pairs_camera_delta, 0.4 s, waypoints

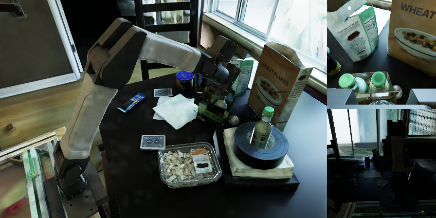R 219 -58 785, 56 11 82, 70 46 -54, 23. Camera 634, -2 -75 -66

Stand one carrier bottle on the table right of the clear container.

position x=-2 y=-118 z=-118 rotation rx=-0.2 ry=+1.6 rz=+1.1 grip=-23
